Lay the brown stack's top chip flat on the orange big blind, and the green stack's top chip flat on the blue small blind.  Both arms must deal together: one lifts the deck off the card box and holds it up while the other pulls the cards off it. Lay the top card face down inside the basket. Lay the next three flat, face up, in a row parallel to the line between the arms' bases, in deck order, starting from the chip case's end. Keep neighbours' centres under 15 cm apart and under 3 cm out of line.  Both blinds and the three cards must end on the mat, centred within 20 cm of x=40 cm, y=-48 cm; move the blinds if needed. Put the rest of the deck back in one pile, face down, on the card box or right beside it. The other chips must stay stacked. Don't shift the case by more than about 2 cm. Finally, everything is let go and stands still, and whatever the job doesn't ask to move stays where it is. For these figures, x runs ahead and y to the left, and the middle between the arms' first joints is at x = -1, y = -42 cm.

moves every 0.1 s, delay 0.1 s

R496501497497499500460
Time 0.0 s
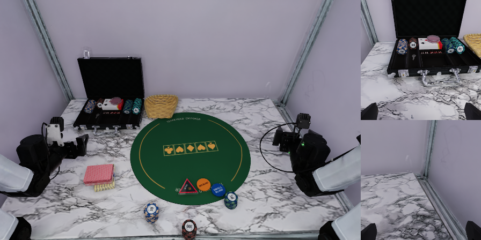C540 R607626385530508595595490471095 L402636384506524597600497494095

R492502494495498500460
R483503486488496499470
R473503478484494499494
R468508472478493499500
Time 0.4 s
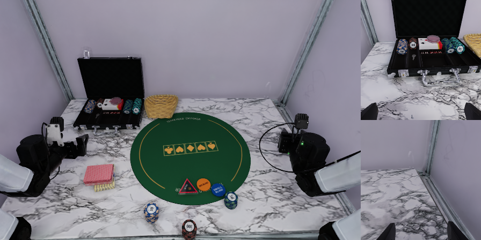C540 R602625382526514596596487476051 L402636384506524597600497494095

R468517468473493499500
R470526467468494498500
R471525468467495497500
R471522467467495496500
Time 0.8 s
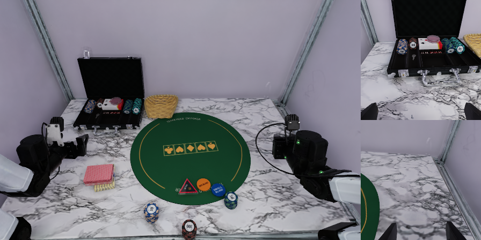C540 R590627373514535593598483491051 L402636384506524597600497494095

R473521465468496496500
R474519463468496496500
R475517462470497496500
R475513462471497496500
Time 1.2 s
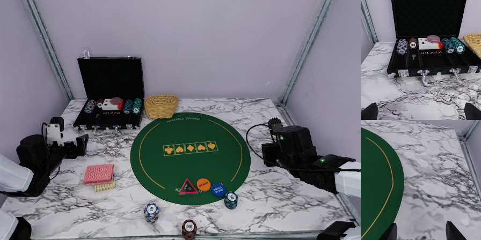C540 R578631364506560580598480507051 L402636384506524597600497494095

R475514462471497496500
R475513462471496496500
R473512462471495497500
R472510462471495497500
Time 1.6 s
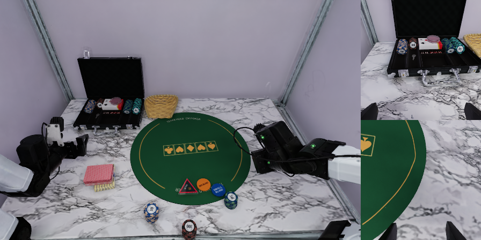C540 R568635355504578562596480520051 L402636384506524597600497494095

R470509461471494498500
R470508461471494498500
R470507460472494498500
R470506461472494498500
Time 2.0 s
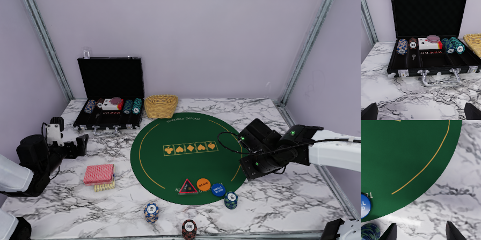C540 R557638345501592539593485533051 L402636384506524597600497494095

R472505464474495498500
R479502470479496498500
R484501473482497498500
R487499476485497499500
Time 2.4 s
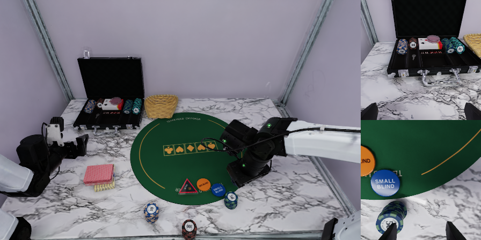C540 R549641337501598519591491541051 L402636384506524597600497494095

R488498480487498499500
R489498483489498499500
R491497486490498499500
R493497488492499498500
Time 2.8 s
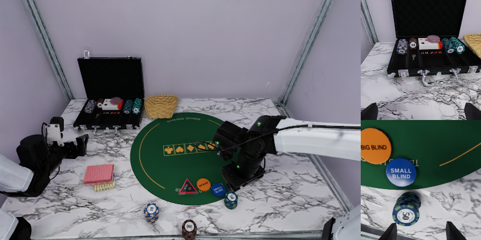C540 R545641333500600509590496544051 L402636384506524597600497494095

R494497489493499498500
R494497489493499498500
R493496489493498499500
R495496490494499499500
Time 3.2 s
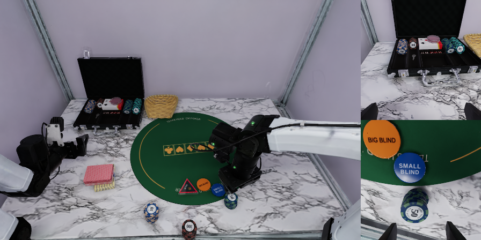C540 R543642331500600503589498546051 L402636384506524597600497494095

R497495492496499499500
R499495494497499498500
R500495495498500498500
R500495496
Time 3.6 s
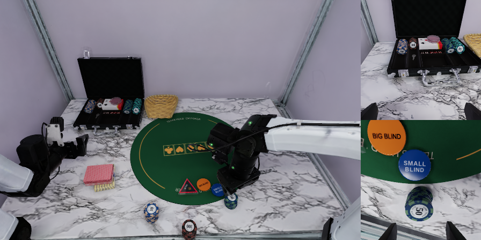C540 R542642331500600502589499546051 L402636384506524597600497494095

R500496496
R500496497
R501498498
hold
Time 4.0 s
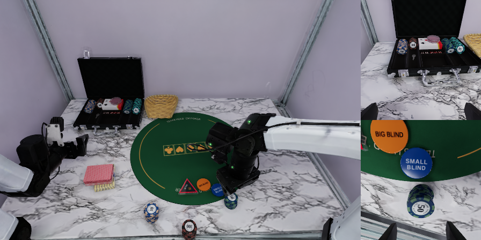C540 R542641330501600501588499547051 L402636384506524597600497494095

hold
hold
hold
hold
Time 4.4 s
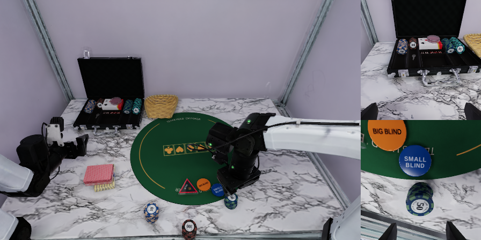C540 R542641329502600500589498546051 L402636384506524597600497494095

R499504499
R500508499
R500513498500499500500
R501517498
R502520497
R502519497
R501517498
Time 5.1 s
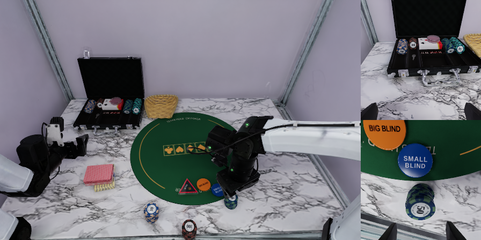C540 R543644329503600499588498547051 L402636384506524597600497494095

R501516498
R502516498
R502515498
R502512498
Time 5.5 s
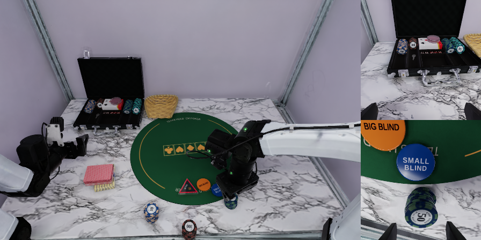C540 R543647329502600500588498547051 L402636384506524597600497494095

R501509499
R502508498
R503508498
R503507498
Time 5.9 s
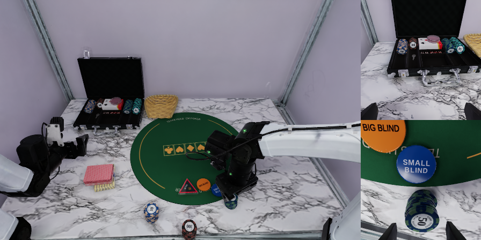C540 R542647329502600500588498547051 L402636384506524597600497494095

R503507497
R503506498
R501504499
hold
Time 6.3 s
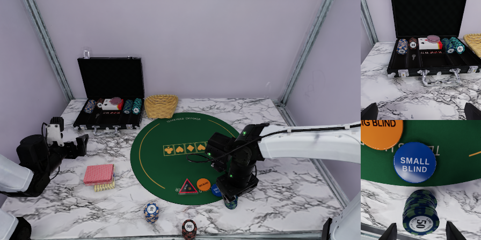C540 R543649328503600499588498547051 L402636384506524597600497494095

hold
hold
hold
hold
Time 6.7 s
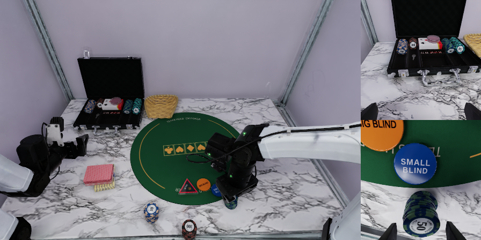C540 R543649328502600500588498547051 L402636384506524597600497494095

hold
R501501499
hold
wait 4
R500500501500500501485
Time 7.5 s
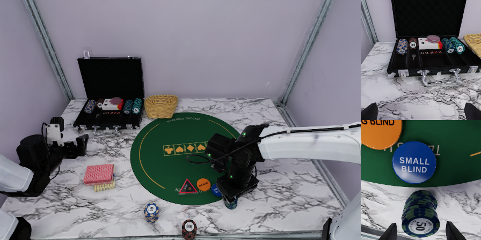C540 R543649328503600499588498547051 L402636384506524597600497494095

R500500501500500501485
R500500501500500501490
hold
hold
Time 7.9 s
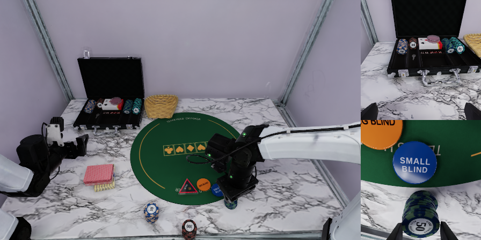C540 R543650328502600499588498547038 L402636384506524597600497494095

hold
R500497500
R500494500
R496489505500498500500
R493484510
R483484523500495501500
R478486532501493501500
R483492529500493500500
R489502523500493499500
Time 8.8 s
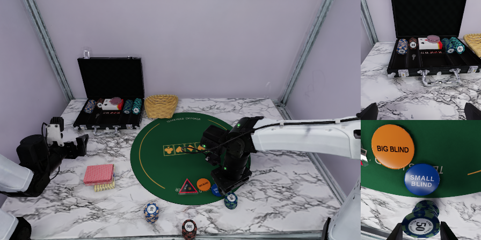C540 R538647334500600500587500550038 L402636384506524597600497494095

R492506517500494498500
R492507515500495499500
R492508513501496500500
R494507510502497501500
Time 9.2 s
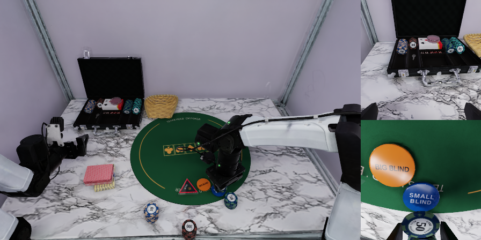C540 R537651338504600497584498554038 L402636384506524597600497494095

R494506509502498502500
R496507507
R499510505
R501510503
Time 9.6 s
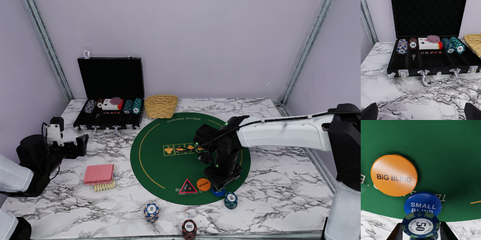C540 R535653339501600499584499555038 L402636384506524597600497494095

R501510502
R500509502
R501508503
R500505502
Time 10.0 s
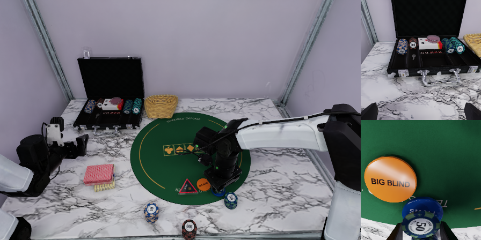C540 R535655339501600499584499555038 L402636384506524597600497494095

R501503502
R501502502
R501502502
R501502502
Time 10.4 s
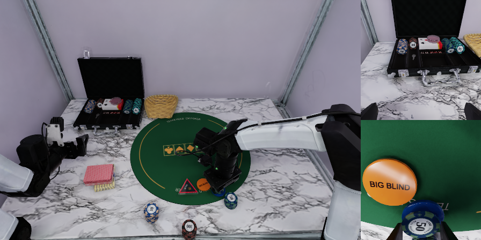C540 R535656339501600499584499555038 L402636384506524597600497494095

R501501502
hold
hold
R500498501
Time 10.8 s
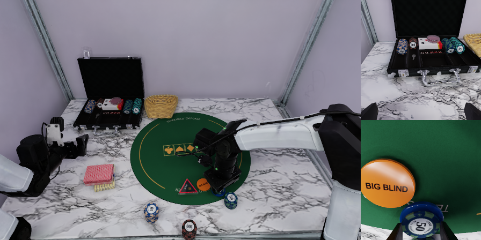C540 R535656340502600499583499555038 L402636384506524597600497494095

R499498501
R499498501
R499498501
R498498501
R498498501
R498499501
R498499501
R498498501
R499499501
R499499501
R499499501
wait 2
R499500501
R500502500
R500502500501500500522
R500503500500500500522
R501502499500500500516
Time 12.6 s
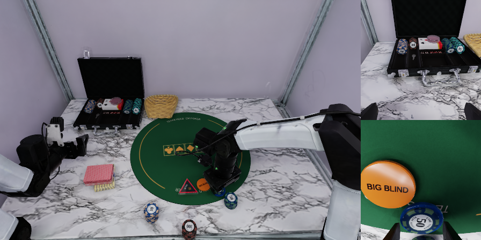C540 R535656340501600499583499555059 L402636384506524597600497494095

R501502499
R501502499
R501502499
R502505498
R502508498
R503508497
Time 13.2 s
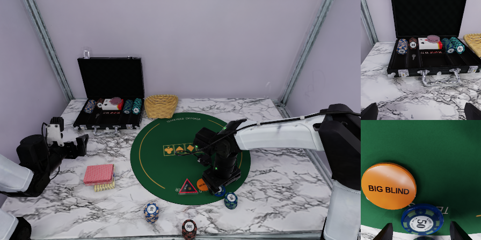C540 R535656340501600500583500555060 L402636384506524597600497494095

R504508496
R505508495
R505507495
R506507495498500498500
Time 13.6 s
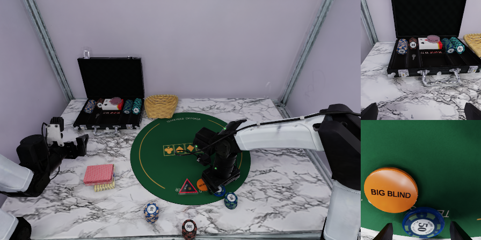C540 R534657341500600500583500555060 L402636384506524597600497494095

R506507495498500497500
R505506495
R503504497
R503503497
R502501498
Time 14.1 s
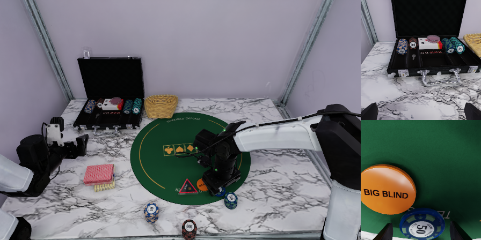C540 R535658340501600499583499555060 L402636384506524597600497494095

hold
hold
hold
R500500501501500500484
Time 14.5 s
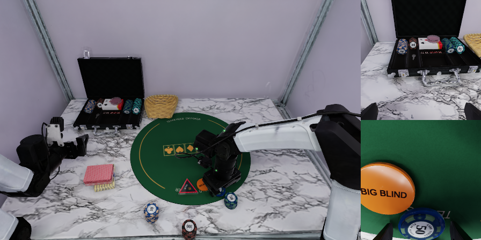C540 R535658340502600499583499555060 L402636384506524597600497494095

R500500501501500500484
R500500501501500500489
hold
hold
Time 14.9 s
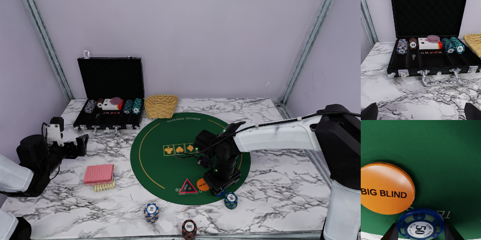C540 R535658340502600499583499555048 L402636384506524597600497494095

hold
R501496502500501500507
R502492503
R502486508500503500500
R500480512501505500500
R501479519501512501500
R499481524501518501500
R501487525501523501500
R501492525500526500500
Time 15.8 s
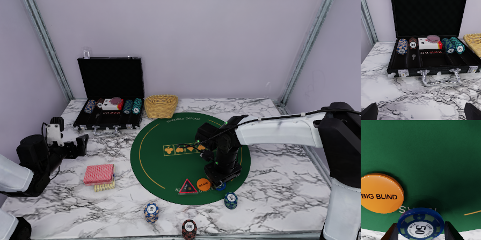C540 R536654345501600499590499544048 L402636384506524597600497494095

R501495524500527500500
R500495523500526500500
R499494519501521500500
R499496515501517500500
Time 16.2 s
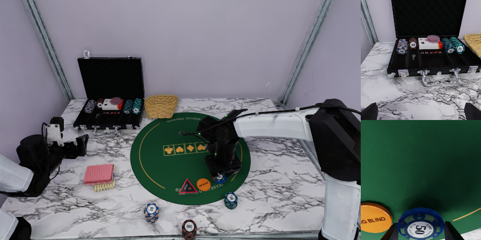C540 R537655351502600498598499522048 L402636384506524597600497494095

R499498511501513501500
R499500511501511501500
R498500511501509501500
R497502510501507501500
